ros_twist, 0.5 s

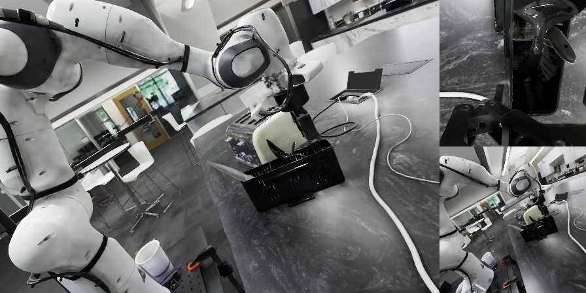R 601 -22 126, 2 2 -100, 40 91 2, 87. Camera 311 -530 416, 13 94 -30, 84 -27 -48

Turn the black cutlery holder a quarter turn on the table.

twist: {linear: {x: 0.000, y: 0.000, z: 0.118}, angular: {x: 0.01, y: -0.01, z: 0.00}}
gripper: {position: 0.088}
